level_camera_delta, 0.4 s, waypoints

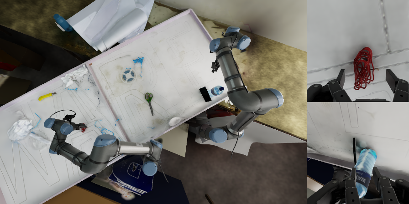R 528 949 376, -3 78 -63, 86 34 38, 33. L -703 1129 -135, 22 95 -23, 94 -15 30, 74. Camera 1149, -1 99 11, 100 1 0

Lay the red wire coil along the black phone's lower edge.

R500500500500500500501 L500502500500500500501
